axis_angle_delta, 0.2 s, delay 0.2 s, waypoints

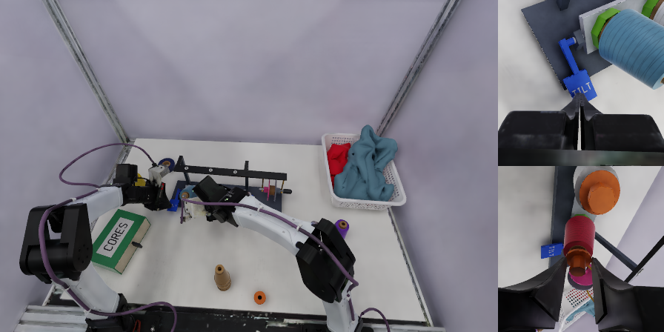R 362 25 130, 58 18 -80, 77 19 60, 35. L 387 265 45, 48 -52 -71, -47 -83 29, 0. Camera -73 -54 849, 63 3 -77, 5 -100 0

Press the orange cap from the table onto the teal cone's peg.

right position: -6.0 -0.3 5.0; rotation: -0.87 0.50 0.03 0.4; gripper: 3.6
